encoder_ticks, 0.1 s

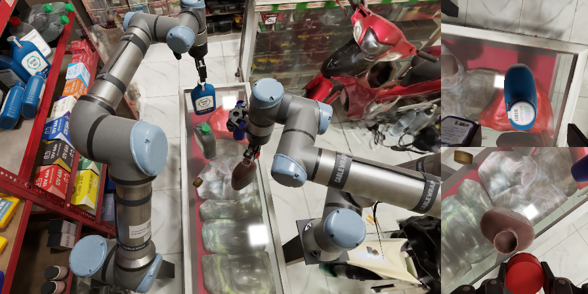R joints -26 -69 -117 -85 90 10, 269 -149 253, -1 -1 -100, 80 -60 0, 38. L joints -110 -126 -53 -91 90 241, 655 15 249, 0 0 -100, 99 16 0, 87. Camera -113 -11 1025, 47 -3 -88, -9 -100 -2
1748,1260,716,1086,3072,2165,38,800,610,1449,1010,3071,4789,87

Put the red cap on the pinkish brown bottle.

1787,1307,674,1090,3074,2122,0,800,610,1449,1010,3071,4789,88
